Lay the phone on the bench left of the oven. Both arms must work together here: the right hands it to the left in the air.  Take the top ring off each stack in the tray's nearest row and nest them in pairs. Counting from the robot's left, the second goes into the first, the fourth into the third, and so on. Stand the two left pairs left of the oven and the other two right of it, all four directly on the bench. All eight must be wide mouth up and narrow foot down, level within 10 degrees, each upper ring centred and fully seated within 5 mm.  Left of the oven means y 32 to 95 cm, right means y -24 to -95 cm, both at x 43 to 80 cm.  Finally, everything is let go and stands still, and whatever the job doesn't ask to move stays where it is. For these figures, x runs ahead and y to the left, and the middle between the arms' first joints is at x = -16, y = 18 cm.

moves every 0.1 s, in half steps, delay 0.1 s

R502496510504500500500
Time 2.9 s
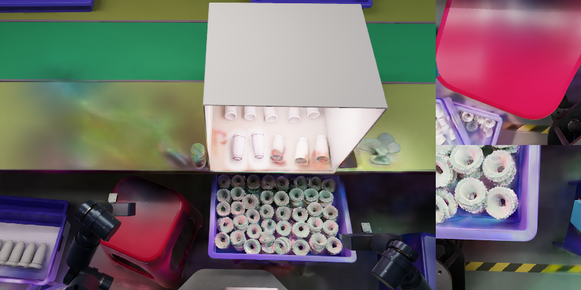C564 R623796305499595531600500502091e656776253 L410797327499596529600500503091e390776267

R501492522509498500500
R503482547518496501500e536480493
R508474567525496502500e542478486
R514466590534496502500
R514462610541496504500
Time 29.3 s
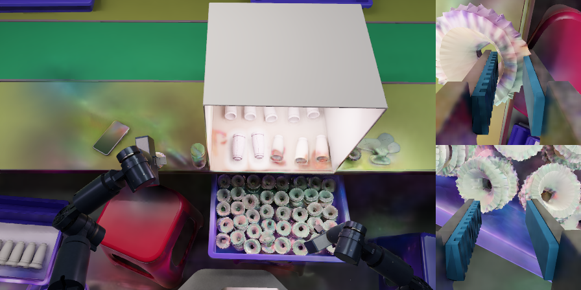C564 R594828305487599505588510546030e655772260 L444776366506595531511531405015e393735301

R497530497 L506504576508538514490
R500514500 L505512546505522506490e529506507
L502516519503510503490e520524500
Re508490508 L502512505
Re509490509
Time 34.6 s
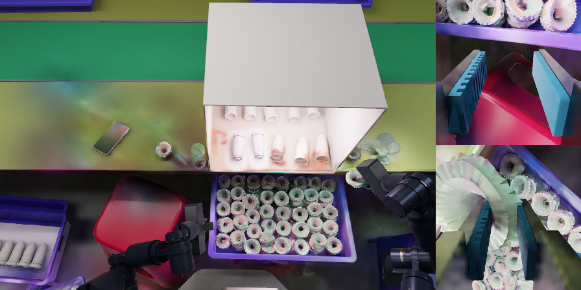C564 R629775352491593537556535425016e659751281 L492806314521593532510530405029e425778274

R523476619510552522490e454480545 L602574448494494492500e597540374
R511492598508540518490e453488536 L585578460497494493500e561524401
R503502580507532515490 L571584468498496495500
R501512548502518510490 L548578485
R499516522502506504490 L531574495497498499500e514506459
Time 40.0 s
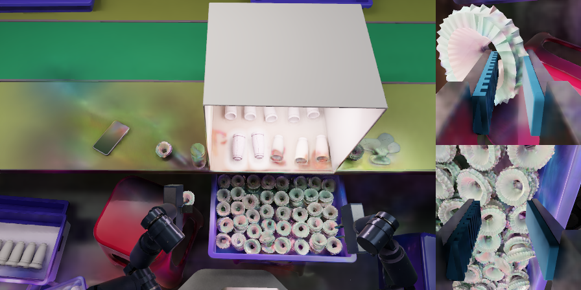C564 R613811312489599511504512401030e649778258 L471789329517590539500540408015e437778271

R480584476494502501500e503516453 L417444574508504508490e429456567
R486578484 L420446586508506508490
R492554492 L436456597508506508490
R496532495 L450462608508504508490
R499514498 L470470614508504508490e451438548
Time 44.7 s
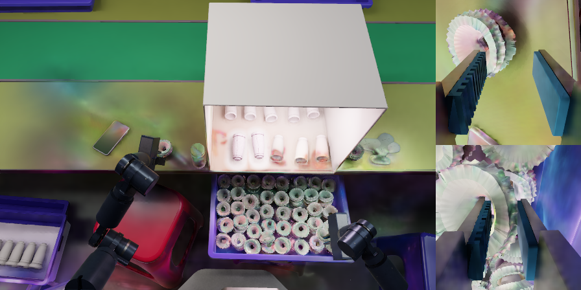C564 R610832309490599508501508400016e648781248 L443777370510587547481548415029e412759293

R573398526510508493490 L512504381480494489500
R582400536512510492490 L535516382477494488500e518524481
R586406540513510494490 L554526390475494487500e522524481
R588412546513510494490 L573538408475496489500
R591416551513510494490 L589546425477494488500
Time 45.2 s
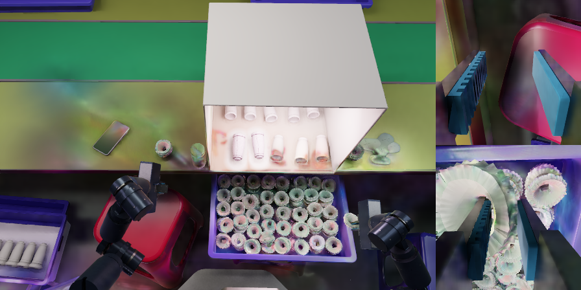C564 R628808317496598517494517402016e656775256 L450780342517593531491533406029e416765288

R596424558514510496490 L602552444479494487500
R598430562514510496490 L607556459481496491500e529514482
R597436566514510496490e547444521 L608558463481496491500e521508488
R597440571514510496490e542444521 L606558464481496491500
R594446578514512496490 L608556463479494492500
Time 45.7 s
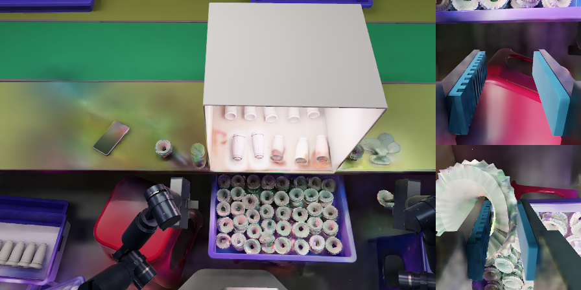C564 R657787335503595531486531406016e668761264 L480796326526596511500512401029e430771282

R591450586514512496490 L608556463479494492500
R585460593514510496490 L607554465482494493500e536496493
R580466600514510496490 L607556465482494493500e529490500
R573474605514510496490 L603564465482496493500
R566480609514508498490 L599568467482496493500
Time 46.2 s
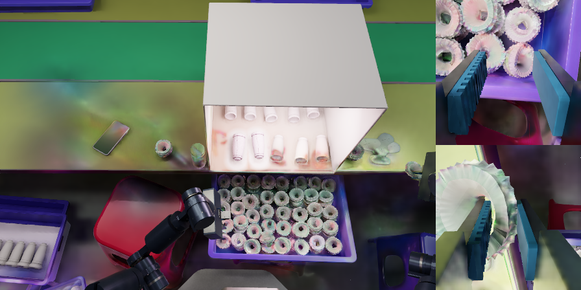C564 R681776360510590542479543412016e670749273 L510812317532595495506493400029e441771278

R550492594511506500490 L580570473485496496500
R538500580509506500490 L565572478489498496500e512488508
R521508547506504499490 L545568484494498496500e499490513
R509516520 L529566491496500500500
R501510508 L517548494
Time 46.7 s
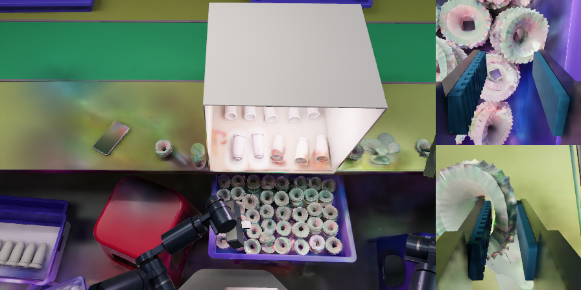C564 R692776380513586549475551417016e666740282 L528832310536592485508481402029e448769277

L509528496
L504514498
Le492500506
Le492500506
hold
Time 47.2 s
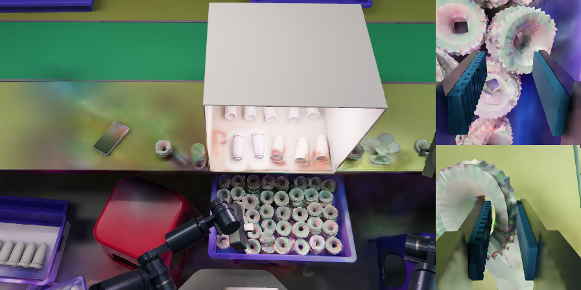C564 R692777380514586549475551417016e666741282 L530837309536592484508480402029e449768277

hold
hold
R503506501500492496490 L502510499
R504514500498484490490 L505518498
R506524499493470484490 L510526498499500498500
R508530499491456475490 L512534497498498496500
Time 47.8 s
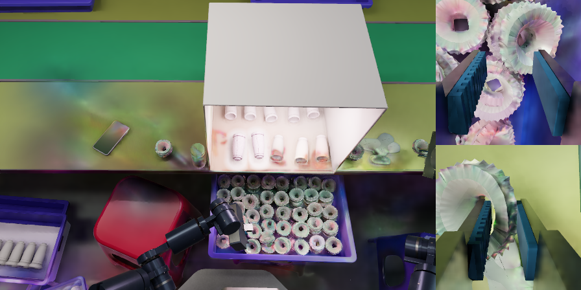C564 R692779381513586549487550415016e666741282 L530840310536592484508480402029e449768277

R506528499494468483490 L510528498
R504526498496484491490 L507520497e504490509
R502522499498492496490 L509516496e504488509
R502520499 L507516497
R502518499 L506516499
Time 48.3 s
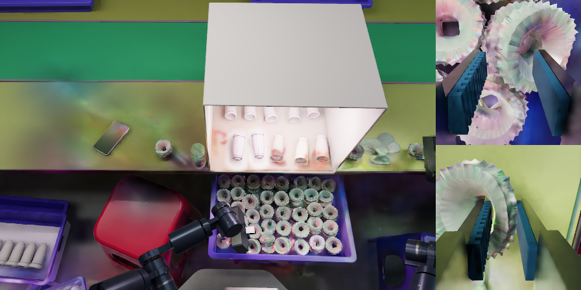C564 R694786381513587548512547412016e667743280 L533847309537591484509479403029e450767278

R500516500 L506514499
R500508500 L504506498500500500470
L502500499500500500470
L500500500500500500486
L500500500500500500487
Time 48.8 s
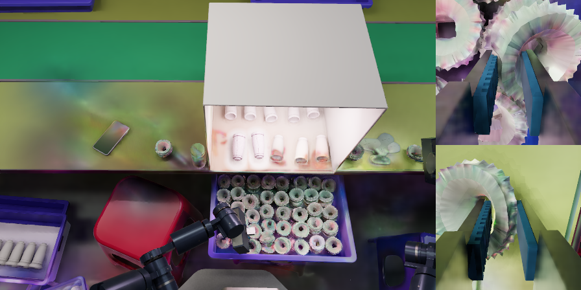C564 R694788380513587548512547412016e667744280 L534849308537591484509479403014e452766278

L500500500500500500487
R500500500500500500514
R500500500500500500514
R500502500500500500506
hold
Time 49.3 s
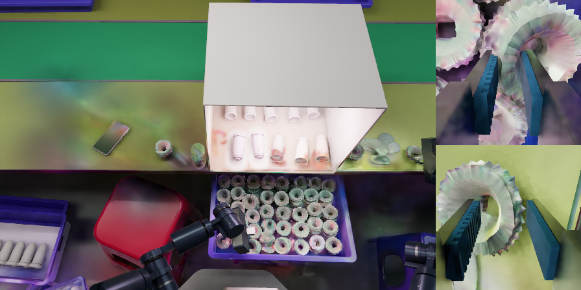C564 R694788380513587548512547412030e667744280 L534849308537591484509479403014e452766278

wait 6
R498488495 L500490500
R497478488 L499480503
R493466475 L494468505
R488456464 L492454506
R476470436493500499500 L475438509497488503490
